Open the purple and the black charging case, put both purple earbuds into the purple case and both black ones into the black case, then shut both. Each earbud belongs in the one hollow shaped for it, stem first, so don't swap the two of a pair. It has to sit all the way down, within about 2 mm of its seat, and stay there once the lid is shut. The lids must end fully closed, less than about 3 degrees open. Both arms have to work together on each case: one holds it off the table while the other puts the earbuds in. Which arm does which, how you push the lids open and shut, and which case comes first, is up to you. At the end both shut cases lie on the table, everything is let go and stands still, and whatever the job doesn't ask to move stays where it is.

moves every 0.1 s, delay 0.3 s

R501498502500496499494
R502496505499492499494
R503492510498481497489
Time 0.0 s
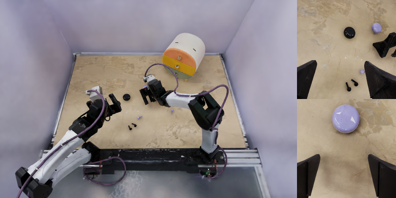C561 R503732385466568565587496550090 L450697350503550587593467516091

R505486516497471495493
R503478523496459494489
R499474525496449493494
R496479519494442492492
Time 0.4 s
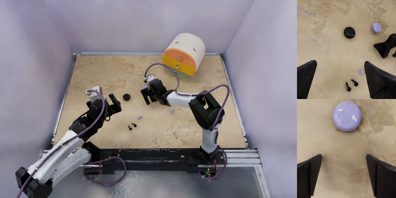C561 R506732386462572558581495559079 L450697350503550587593467516091

R497486511492438491500
R496495500490442491500
R496500493489448492500
R491508482490460494500
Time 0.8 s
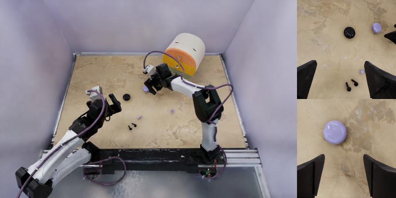C561 R506724398447575541554492584072 L450697350503550587593467516091

R487513478490470496500
R487514476492480498500
R486510482494488500500
R487503485496492501500
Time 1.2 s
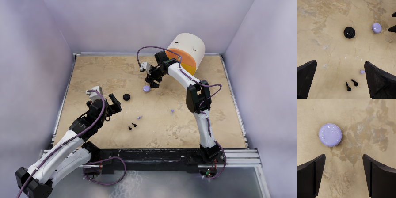C561 R505725403443581510510494599070 L450697350503550587593467516091

R488496490498495503500
R490493494499496503500
R492493496499497503500
R492493496499497503500
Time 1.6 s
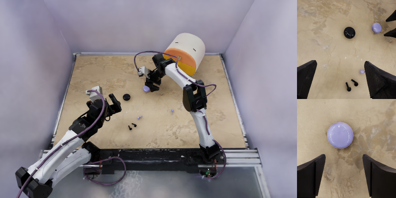C561 R503729400445583503503499600070 L450697350503550587593467516091

R492493496499497503500
R493494496499497503500
R494497496499498502500
R497500497
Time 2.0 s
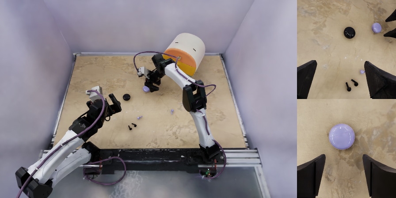C561 R503728400444583502502499600070 L450697350503550587593467516091

R499501498
hold
hold
hold
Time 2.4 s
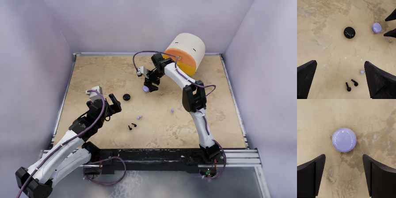C561 R501728399443582500499500600070 L450697350503550587593467516091

R497505501
R492509501
R488513502
R484515503
R484513505
R486509506502502501500
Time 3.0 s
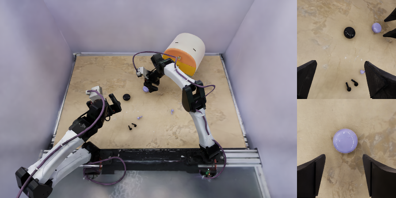C561 R500730398443582499499501600070 L450697350503550587593467516091

R489506507502503501500
R490504509503503501500
R493502508503503501500
R495500508503503501500
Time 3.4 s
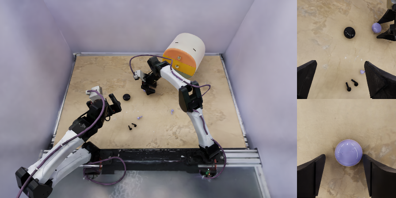C561 R496734397443582497497502600070 L450697350503550587593467516091

R498499507502503501500
R499499506502503500500
R499499505501503500500
R500499505501503500495
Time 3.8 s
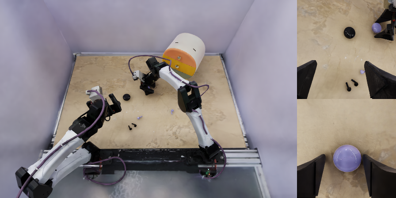C561 R494735398443582498497501600070 L450697350503550587593467516091

R500499505501503500495
R500500505
R501500504
R502500503
